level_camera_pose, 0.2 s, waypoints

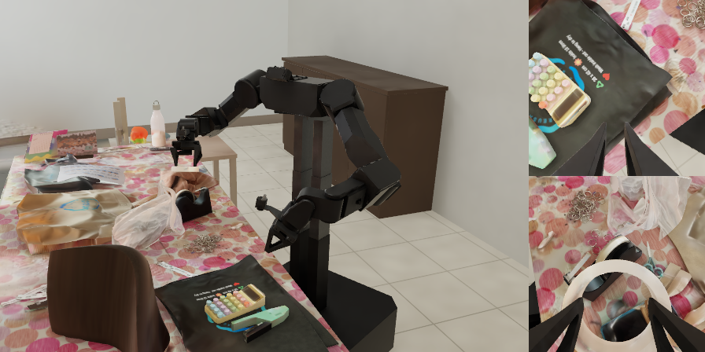R -291 615 1789, -1 72 -69, -100 2 4, 64. L 14 641 1210, -56 82 13, 23 0 97, 17. Base. Camera 778, 0 34 94, 100 0 0
R427654697499572431400502504064 L504660553444582513523500597017 B500500500

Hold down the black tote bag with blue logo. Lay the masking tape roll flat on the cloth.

R429654693500574433400501501075 L504660553444582513522500597016
